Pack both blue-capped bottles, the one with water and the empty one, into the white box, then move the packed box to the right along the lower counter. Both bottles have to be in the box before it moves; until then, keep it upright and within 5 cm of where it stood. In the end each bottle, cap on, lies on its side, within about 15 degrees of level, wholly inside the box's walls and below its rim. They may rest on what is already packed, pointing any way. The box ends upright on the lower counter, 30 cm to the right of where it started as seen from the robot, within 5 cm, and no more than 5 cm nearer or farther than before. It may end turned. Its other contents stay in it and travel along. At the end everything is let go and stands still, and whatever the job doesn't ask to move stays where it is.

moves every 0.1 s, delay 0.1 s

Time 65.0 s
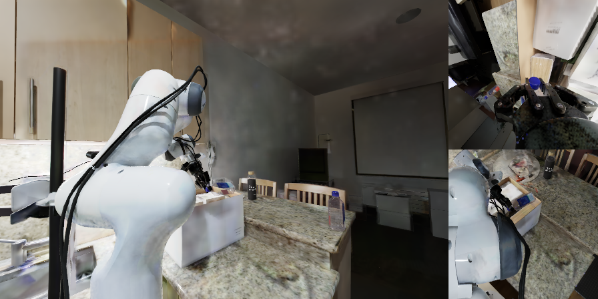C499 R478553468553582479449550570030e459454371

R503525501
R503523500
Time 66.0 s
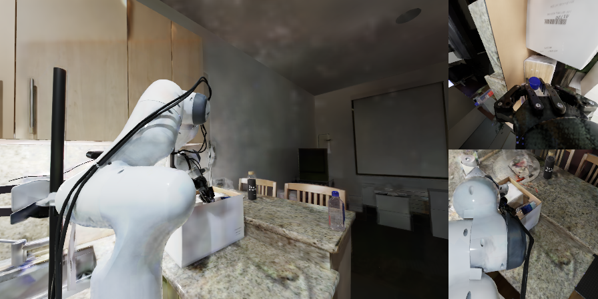C499 R483573469553583480448550570030e462460378

R499499501500500500516
R500499500500500500516
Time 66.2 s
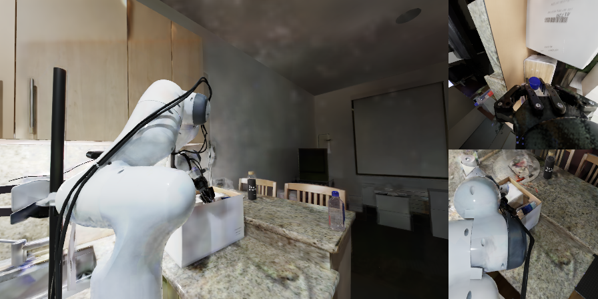C499 R484573469553583480448550570030e462460378

R500499500500500500516
R500500500500500500508
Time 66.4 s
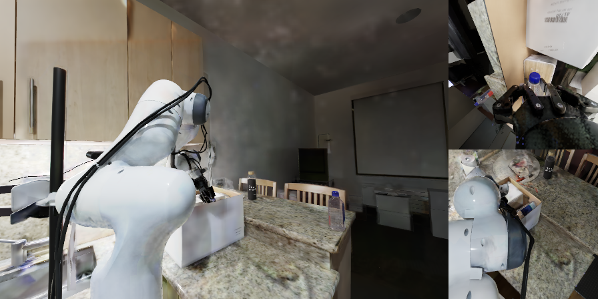C499 R484573469553583480448550570042e462460378

hold
hold
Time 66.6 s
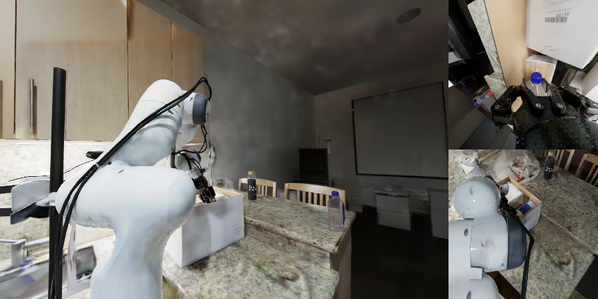C499 R484573469553583480448550570046e462460378

hold
hold
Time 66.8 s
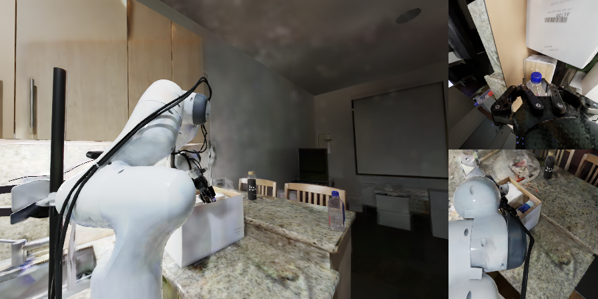C499 R484573469553583480448550570046e462460378

hold
hold
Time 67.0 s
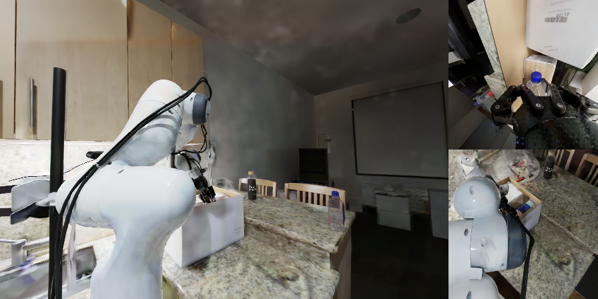C499 R484573469553583480448550570046e462460378

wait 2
R493489502
R487479505
R478466507500500500540
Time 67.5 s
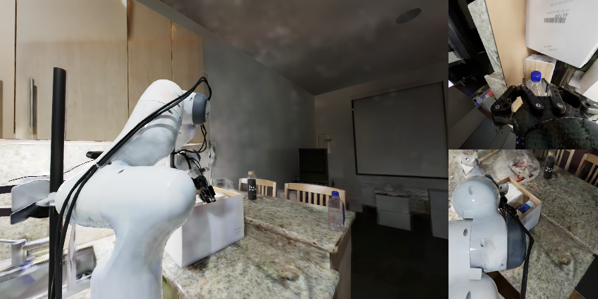C499 R482571470553583480448550570046e461459377

R476462507500500500540
R501460501501501499539
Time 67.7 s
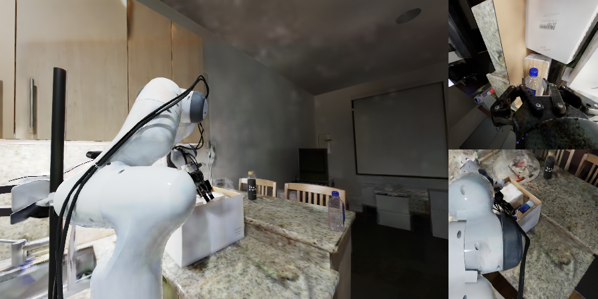C499 R477563471553582481448550570054e459458376

R527459495501502499529
R553471490504503497520
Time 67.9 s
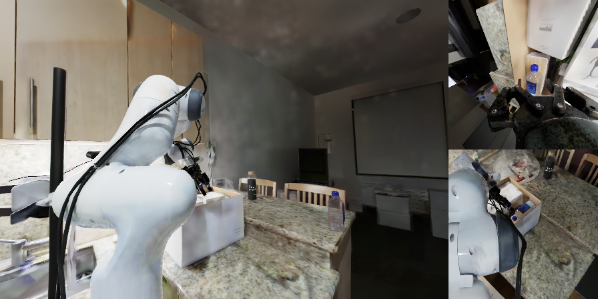C499 R478554471554582481450550571072e458456373

R559484487508503496511
R560495485510503494500
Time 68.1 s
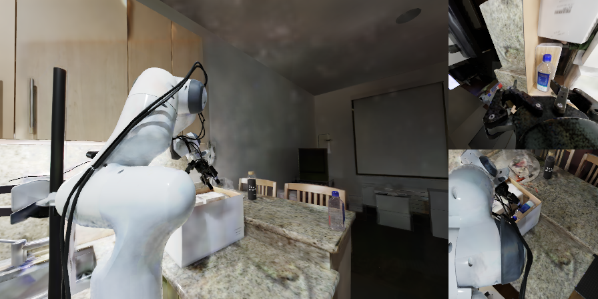C499 R491548469556581482453548574087e460452368

R561495485510504493500
R562495487510504493500
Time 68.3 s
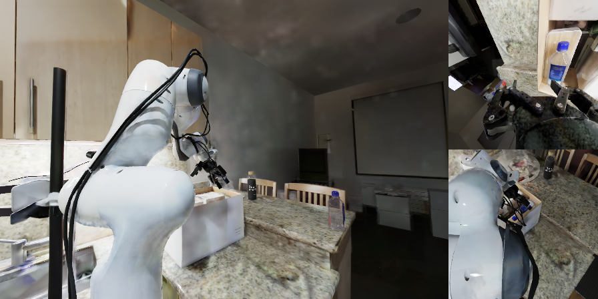C499 R504546466559580486458545579088e462449363

R561498487511504493500
R562500486511505492500
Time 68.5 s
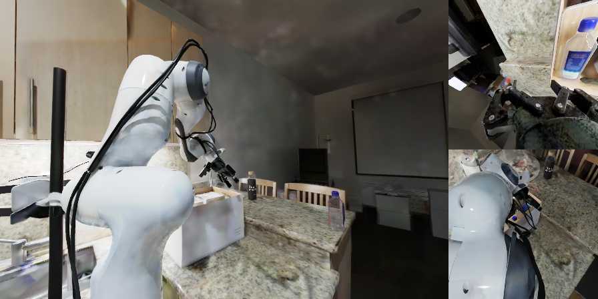C499 R517545463563577490463541583088e464447360

R562500486511505492500
R561502488511505492500
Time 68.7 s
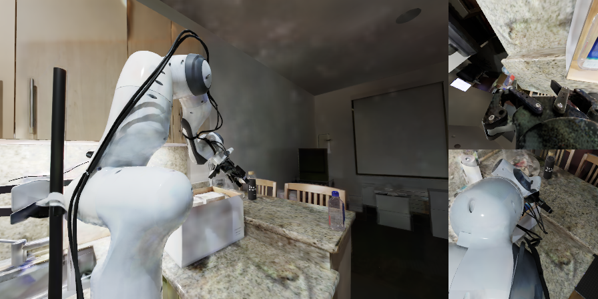C499 R530545459567574493469536588088e466446357

R562502487512505492500
R562503487512505492500
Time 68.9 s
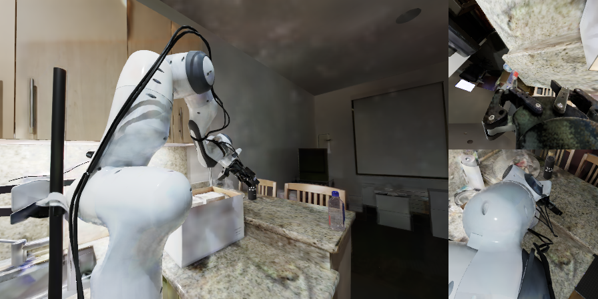C499 R544545456571570496475531592088e468446356

R561505489511504492500
R562507489511504492500
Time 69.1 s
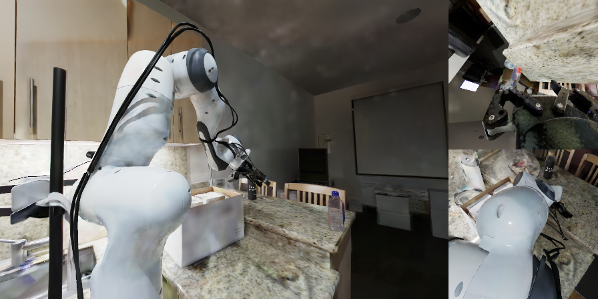C499 R557546453575566499480524595088e471446356

R562507490511504492500
R562508490510504493500
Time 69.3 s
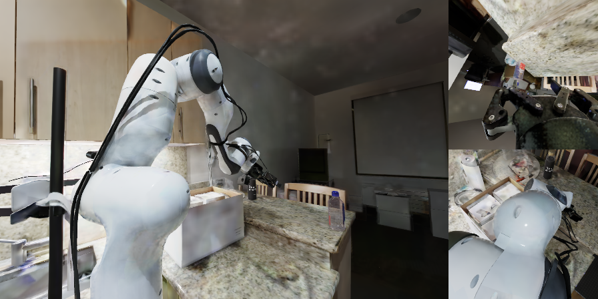C499 R570547450579562501485518597088e475448357

R563509491510504493500
R561512492510504494500
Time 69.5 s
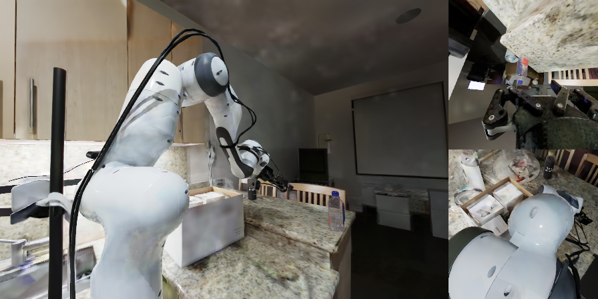C499 R583549447582557502490511599088e480451359

R559514493509503494500
R549514496506502496500
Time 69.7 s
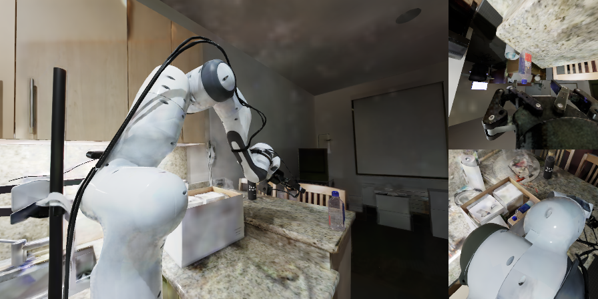C499 R596551444584554503493505600088e485454362

R542514498504501497500
R528513500
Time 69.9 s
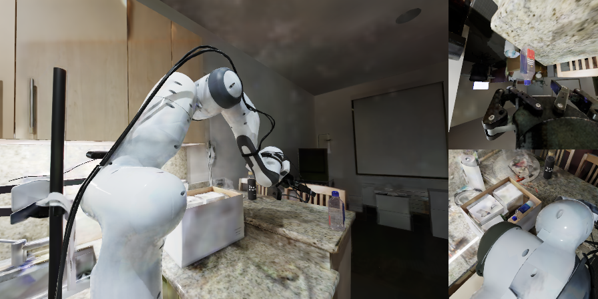C499 R606554443586551504495501600088e490459365

R520512501
R509506502
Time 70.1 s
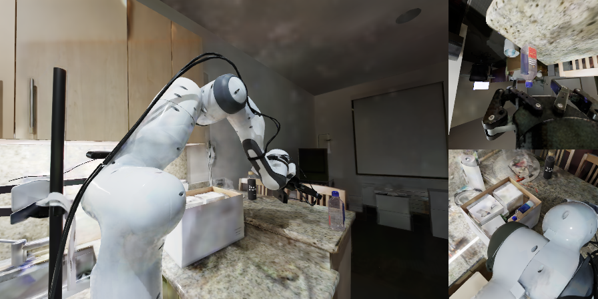C499 R612557442586550504495501600088e493462366

R503501502
hold
